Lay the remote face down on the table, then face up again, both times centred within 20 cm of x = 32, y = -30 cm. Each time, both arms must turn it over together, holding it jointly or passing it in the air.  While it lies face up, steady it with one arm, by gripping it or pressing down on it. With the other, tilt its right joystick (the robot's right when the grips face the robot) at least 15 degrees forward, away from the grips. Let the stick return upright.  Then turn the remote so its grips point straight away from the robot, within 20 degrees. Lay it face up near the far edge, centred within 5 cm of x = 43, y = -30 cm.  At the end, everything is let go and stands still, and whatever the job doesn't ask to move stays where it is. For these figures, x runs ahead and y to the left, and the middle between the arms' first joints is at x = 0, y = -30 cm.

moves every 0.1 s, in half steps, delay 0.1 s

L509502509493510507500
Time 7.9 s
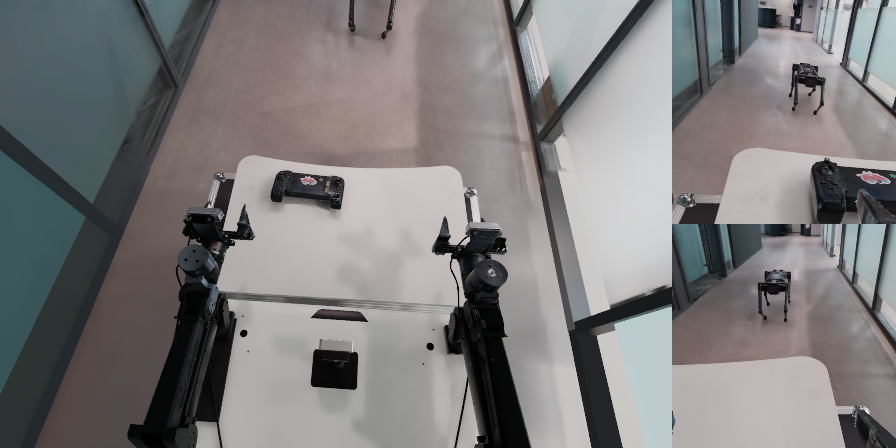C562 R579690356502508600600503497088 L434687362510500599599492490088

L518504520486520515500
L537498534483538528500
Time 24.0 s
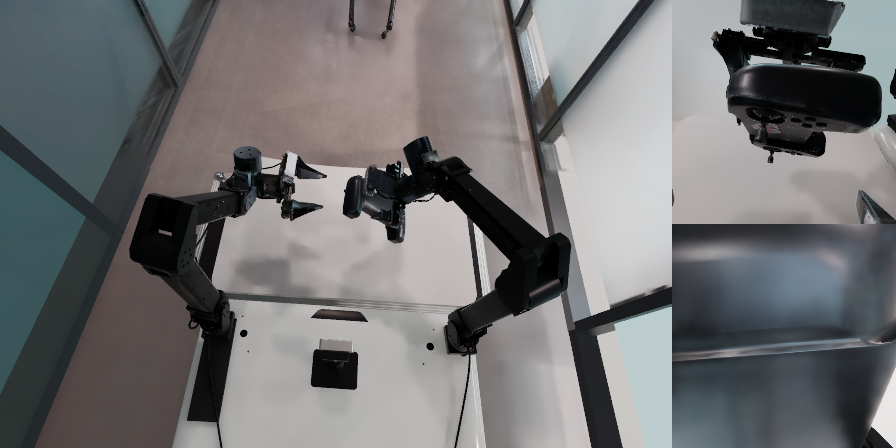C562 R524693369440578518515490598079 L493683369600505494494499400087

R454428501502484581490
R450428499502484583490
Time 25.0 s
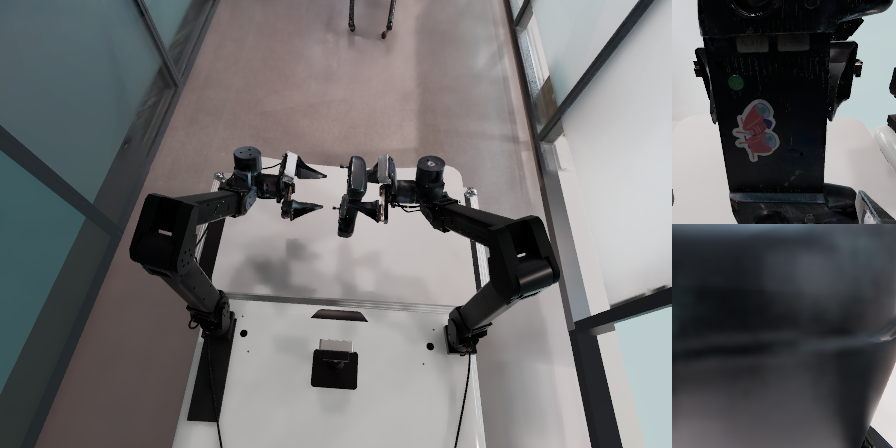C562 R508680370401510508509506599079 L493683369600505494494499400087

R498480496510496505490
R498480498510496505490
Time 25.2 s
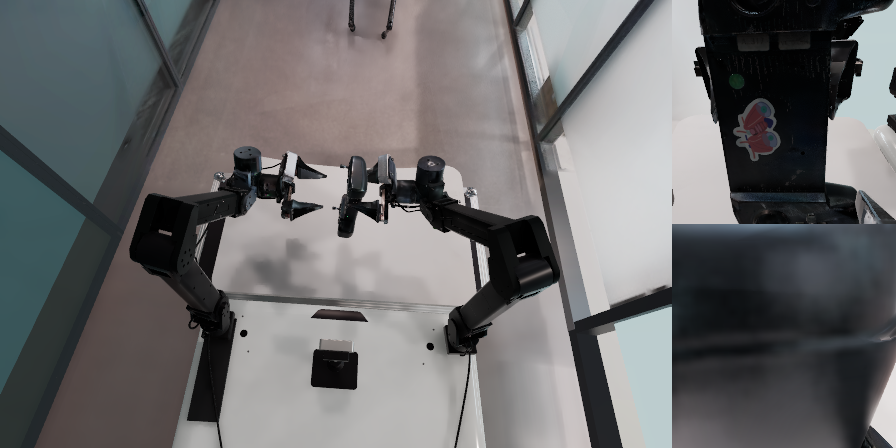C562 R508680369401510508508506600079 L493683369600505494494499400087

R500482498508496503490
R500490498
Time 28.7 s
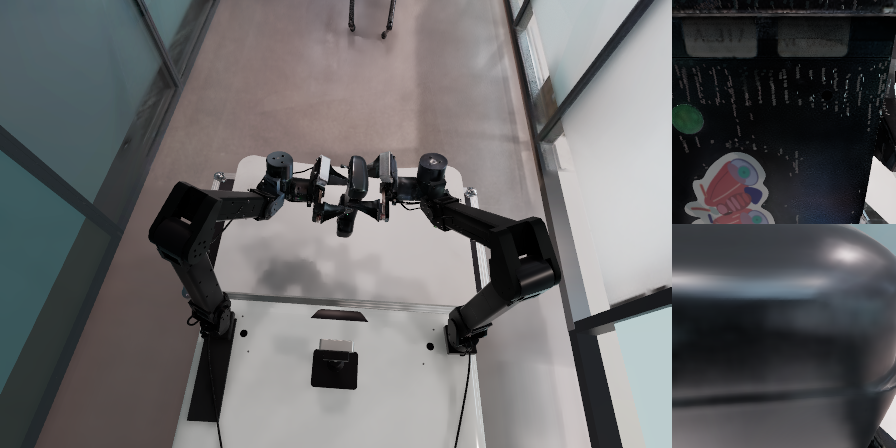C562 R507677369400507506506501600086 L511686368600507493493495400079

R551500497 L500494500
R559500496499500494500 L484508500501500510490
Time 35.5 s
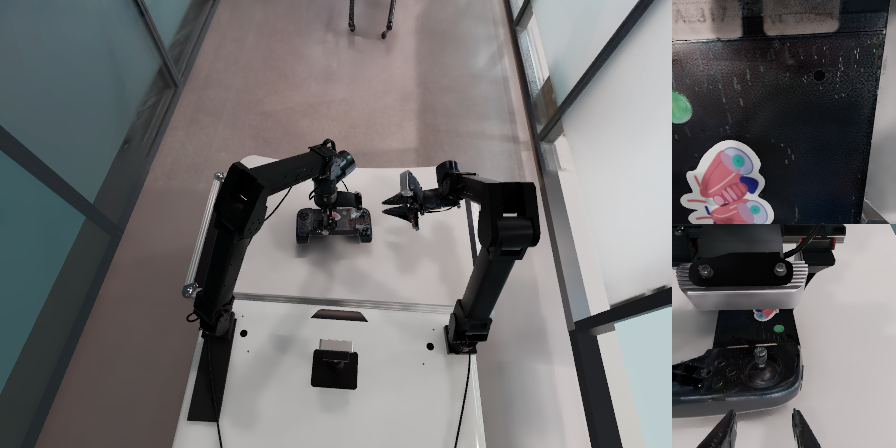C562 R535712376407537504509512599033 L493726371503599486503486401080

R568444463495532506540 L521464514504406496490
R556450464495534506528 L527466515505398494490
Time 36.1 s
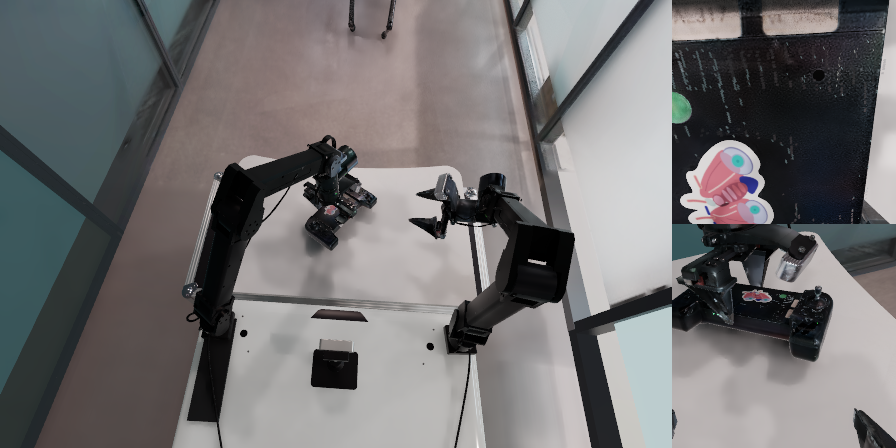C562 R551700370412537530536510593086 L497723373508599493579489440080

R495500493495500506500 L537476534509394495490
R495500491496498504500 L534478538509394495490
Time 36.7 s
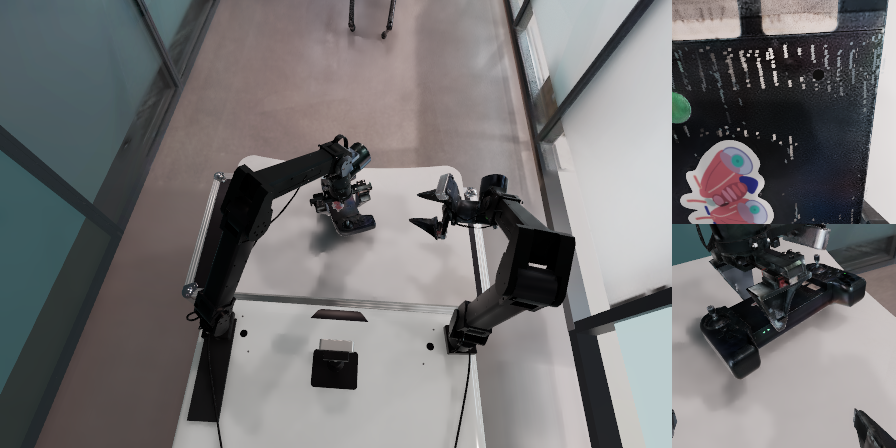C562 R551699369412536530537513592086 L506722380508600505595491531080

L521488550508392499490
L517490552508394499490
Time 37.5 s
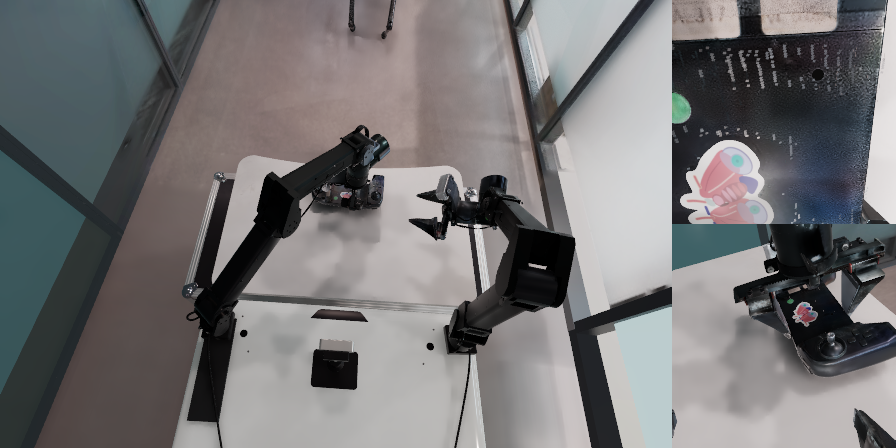C562 R551699369411535530536514592086 L514727394496599510516491598080

L493498513508496503490
L493502511508498503490
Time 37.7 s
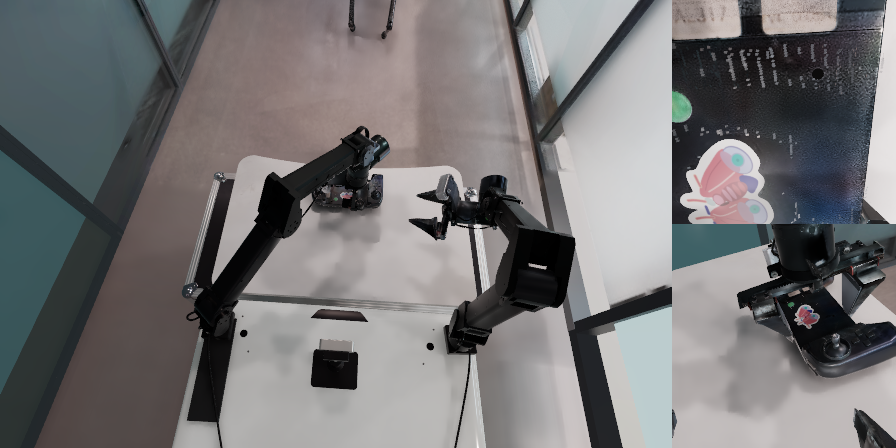C562 R551699369411535530536514592086 L514727394496599510513490599080

L493502511506498503490
L495500512506498503490
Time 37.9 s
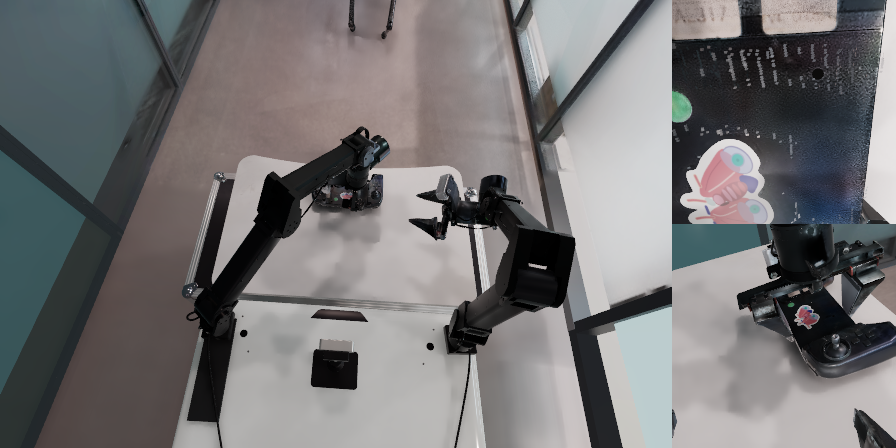C562 R551699369411535530536514592086 L514728394496599511513490599080

L495500510506498503514
L495500510506498503509
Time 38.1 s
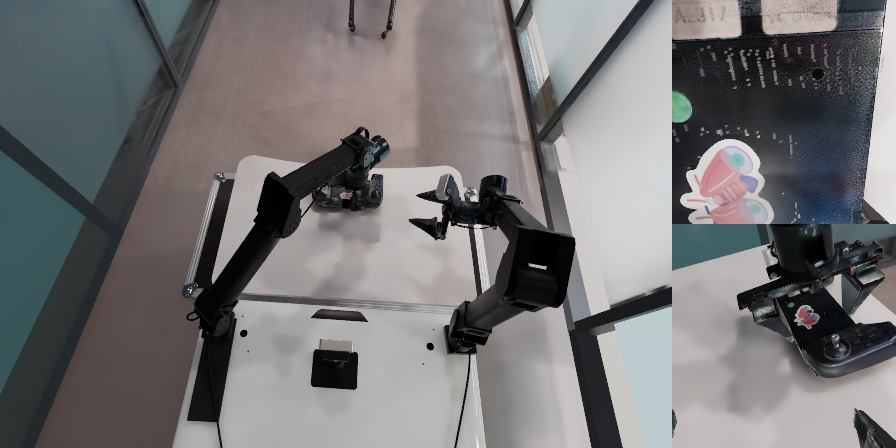C562 R551699369411535530536514592086 L514728394496599511513489599080

L495500512504498502507
L495494512
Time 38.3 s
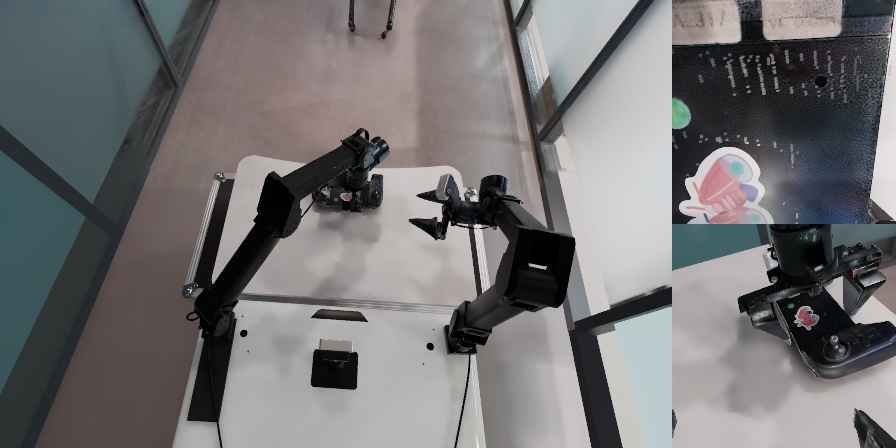C562 R551699369411535530536514592086 L513729395495599511513489599087

L495494506
L496496504
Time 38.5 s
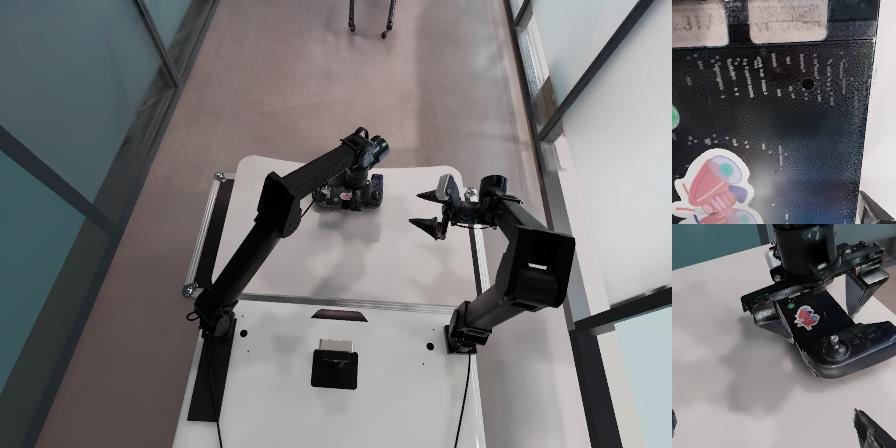C562 R551699369411535530536514592086 L513729395495599512512489599087

L500472500
L500450496
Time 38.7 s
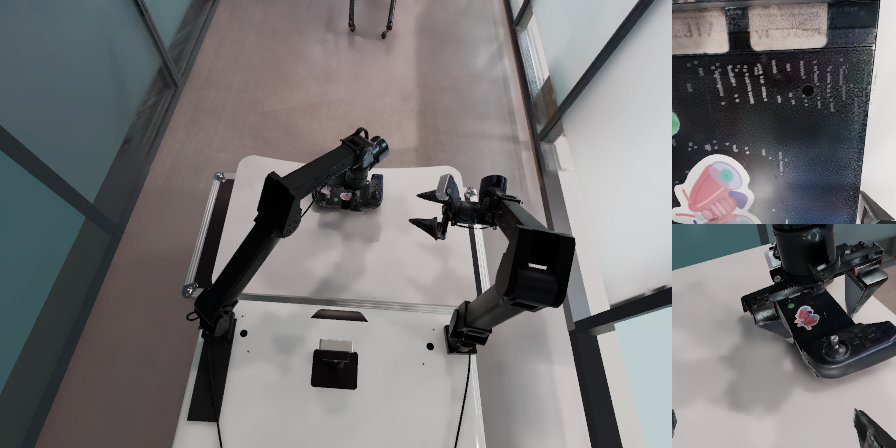C562 R551699369411535530536514592086 L513728395495599512512489599087

L493426485507500495500
L487418472511500493500
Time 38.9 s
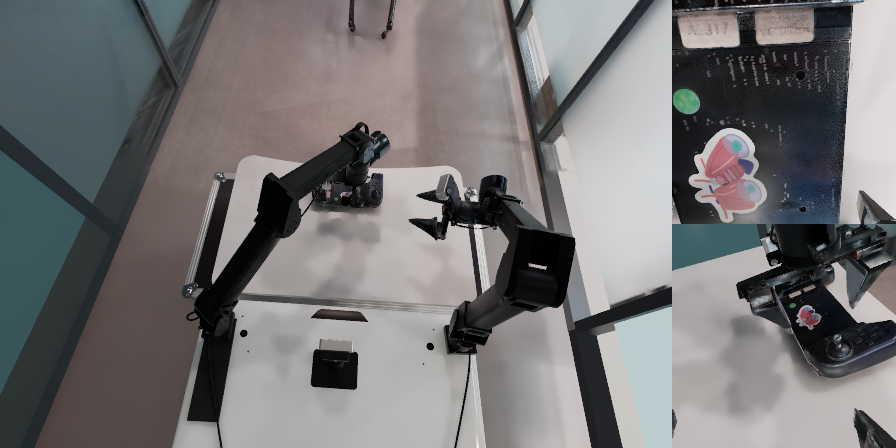C562 R551699369411535530536514592086 L512723395495599513512488599087

L482414464520500482500
L480424458527502477500
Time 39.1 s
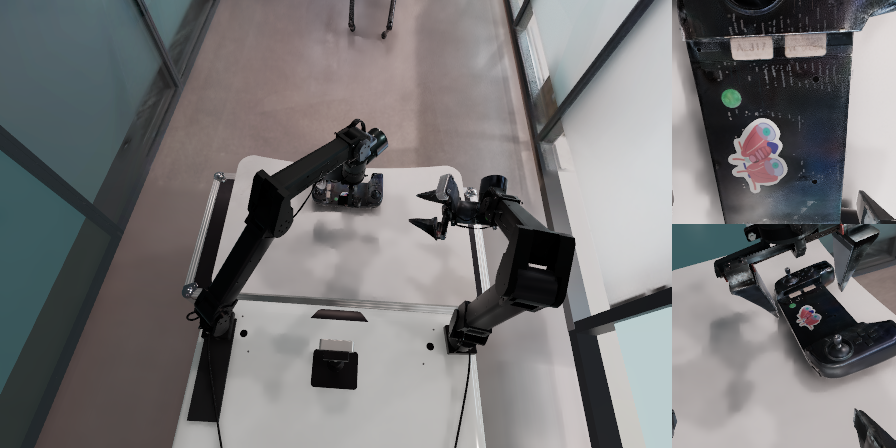C562 R551699369411535530536514592086 L510715391497599516512484598087

L485446466527500477500
L494462477524500478500
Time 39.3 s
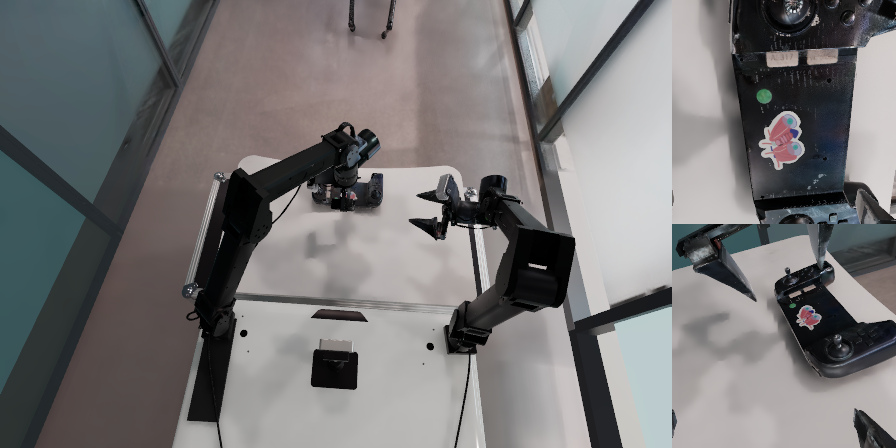C562 R551699369411535530536514592086 L507708386503597524511476597087

L501482490513500487500
L506490501507500493500
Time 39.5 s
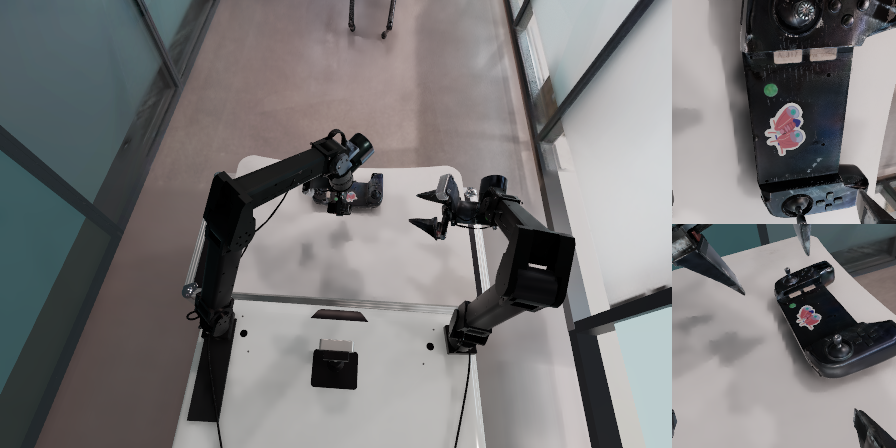C562 R551699369411535530536514592086 L506706384508595530509470595087

L506498503
L504498500
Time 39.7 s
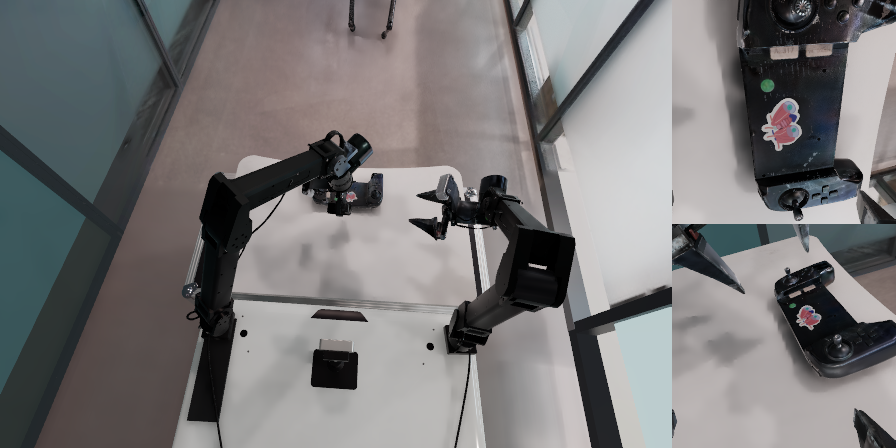C562 R551699369411535530536514592086 L506705384509595531509468594087

L506496503
L506496503
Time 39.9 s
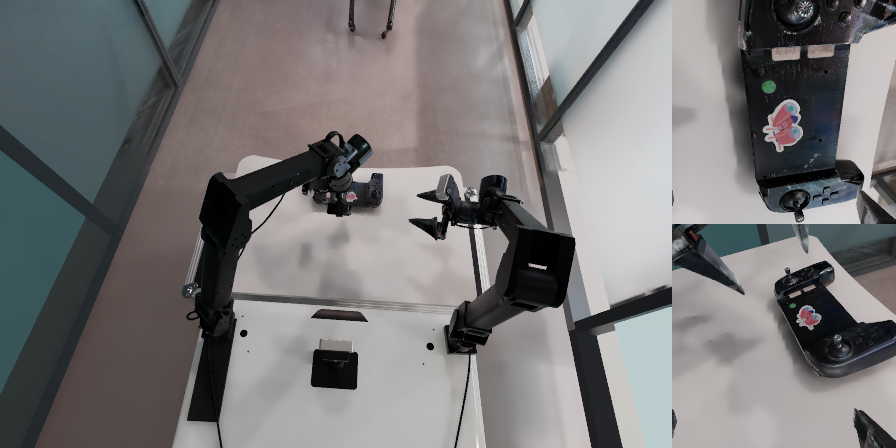C562 R551699369411535530536514592086 L506706384509595531508468594087

L504496500
L504496500
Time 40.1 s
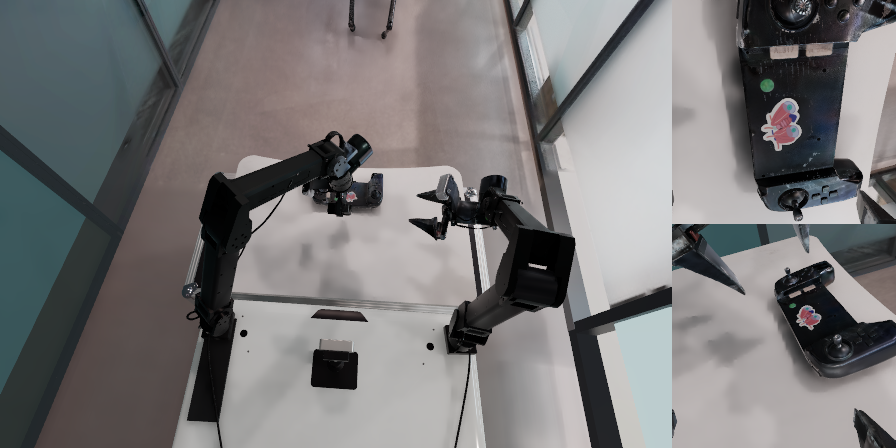C562 R551699369411535530536514592086 L506705384510594531508468594087

hold
hold
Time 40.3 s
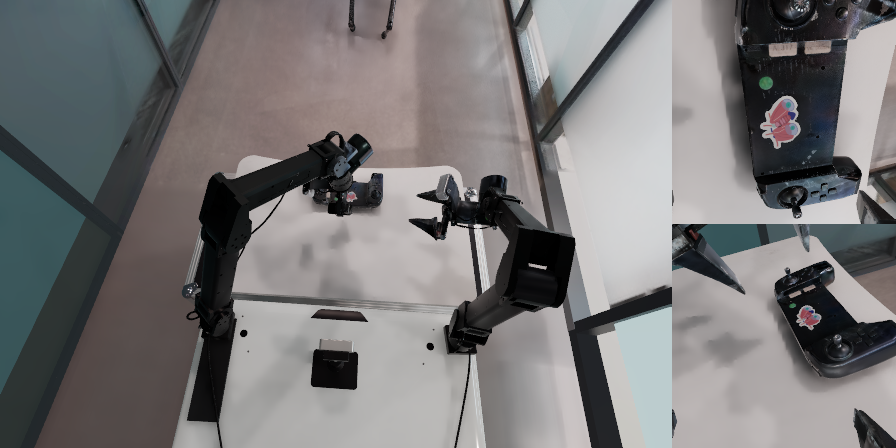C562 R551699369411535530536514592086 L506705384510594532508468594087

hold
hold
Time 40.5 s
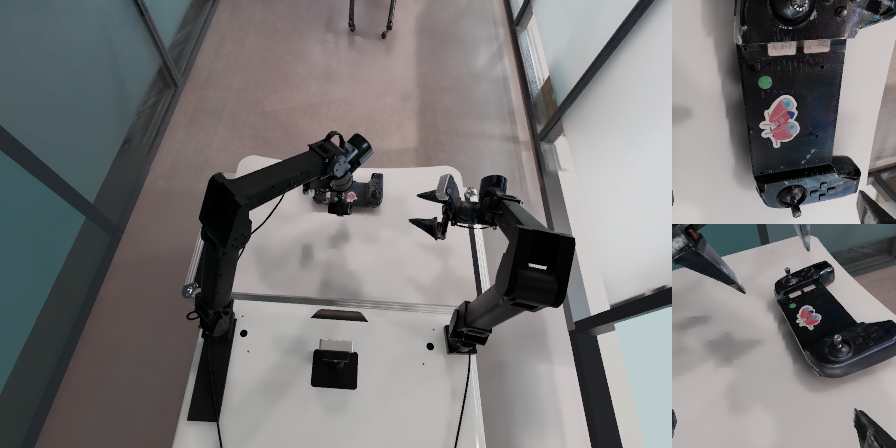C562 R551699369411535530536514592086 L506705384510594532508467594087

hold
hold
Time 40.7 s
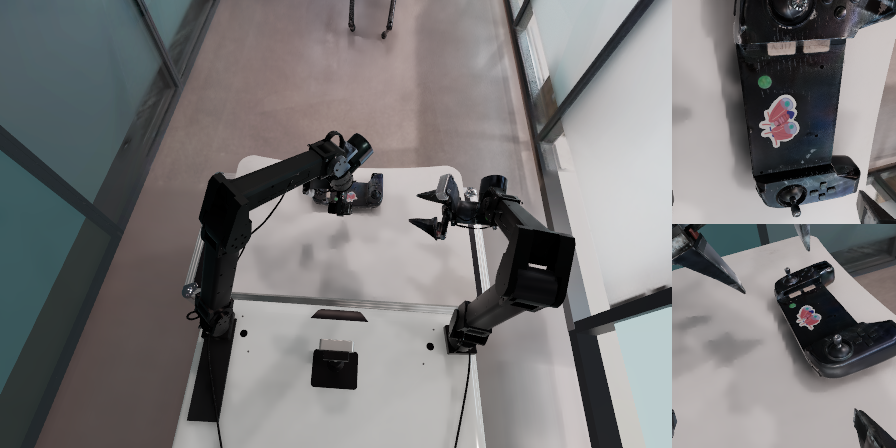C562 R551699369411535530536514592086 L506705384510594532508467594087

hold
hold
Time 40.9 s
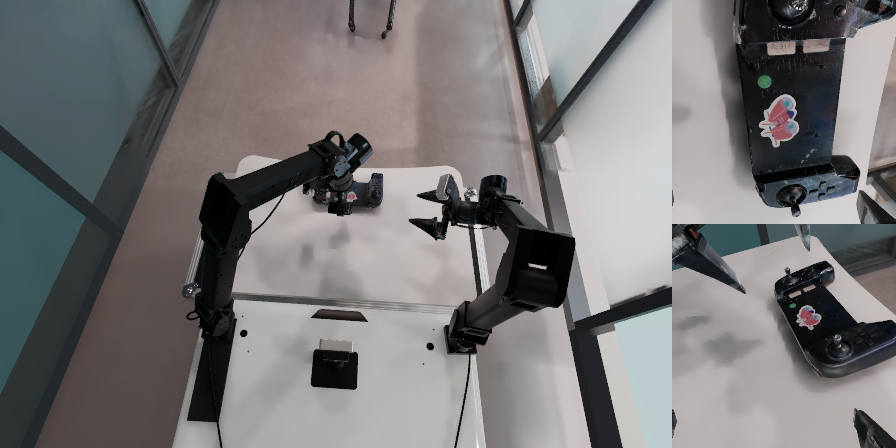C562 R551699369411535530536514592086 L506705384510594532508467594087

hold
hold
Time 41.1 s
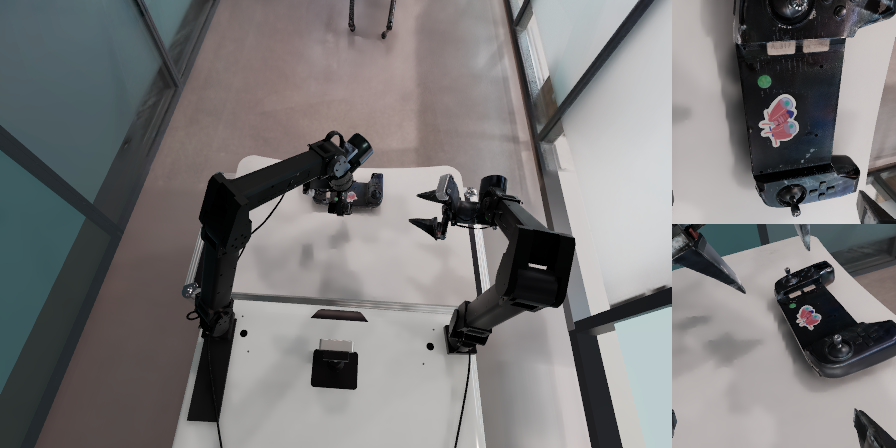C562 R551699369411535530536514592086 L506705384510594532508467594087

hold
hold
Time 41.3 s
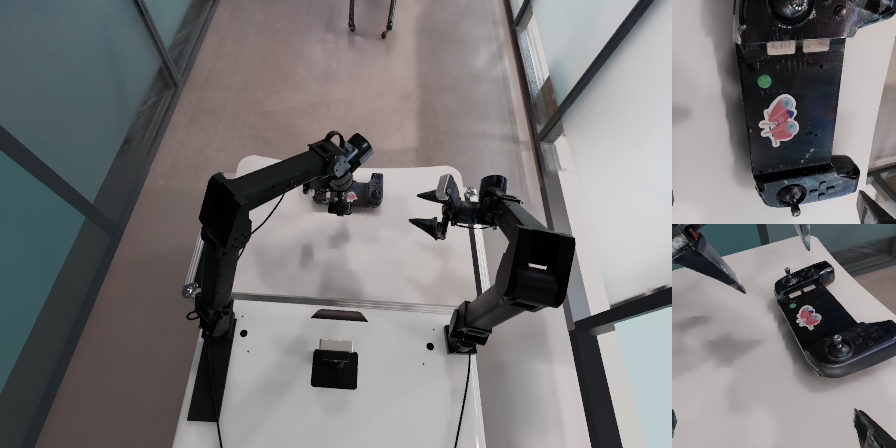C562 R551699369411535530536514592086 L506705384510594532508467594087

hold
hold
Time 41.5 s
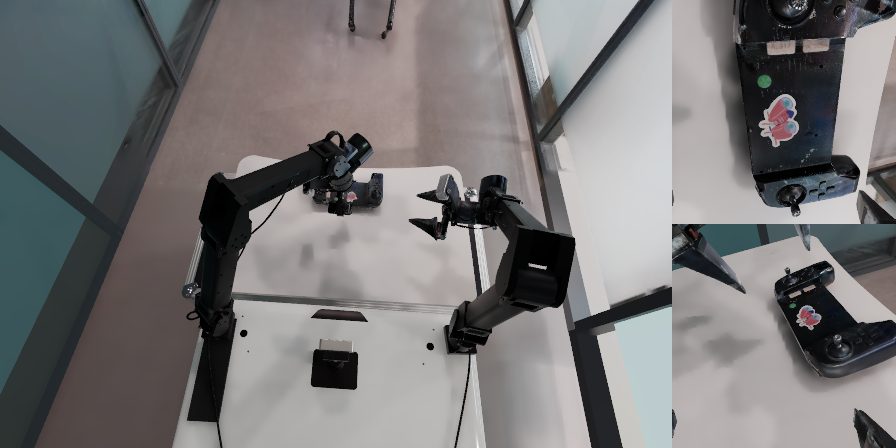C562 R551699369411535530536514592086 L506705384510594532508467594087

done
